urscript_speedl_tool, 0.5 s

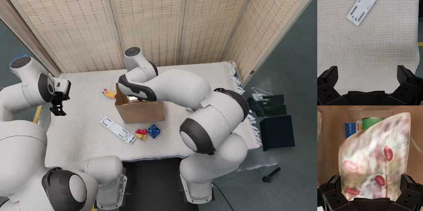R -117 884 553, 0 100 -2, 9 -2 -100, 77. L -480 791 421, 1 100 0, 4 0 -100, 85. Camera 1132, -1 88 47, 100 1 0

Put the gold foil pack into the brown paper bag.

speedl(in_tool([0.001, 0.000, 0.091, 0.00, 0.01, -0.01]), a=5) # right
rq_move(22) # right
speedl(in_tool([0.000, 0.000, 0.000, 0.00, 0.00, 0.00]), a=5) # left
rq_move(0) # left
